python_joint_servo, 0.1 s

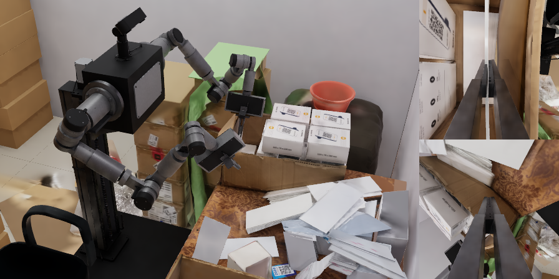R joints 149 -96 -90 -87 31 117 77, 479 -105 243, 34 53 -78, -67 -44 -59, 0. L joints -125 -79 121 -114 -54 119 22, 388 227 150, -3 -36 -93, -99 -12 8, 2. Camera 872 -1473 1331, -28 78 -56, 94 34 0
right.servo_j([2.602, -1.668, -1.575, -1.513, 0.540, 2.042, 1.351])
right.gripper.move(0.000)
left.servo_j([-2.183, -1.382, 2.119, -1.998, -0.944, 2.076, 0.383])
left.gripper.move(0.002)

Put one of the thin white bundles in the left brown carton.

right.servo_j([2.592, -1.663, -1.569, -1.523, 0.530, 2.045, 1.310])
left.servo_j([-2.164, -1.377, 2.117, -1.997, -0.935, 2.061, 0.395])
left.gripper.move(0.000)
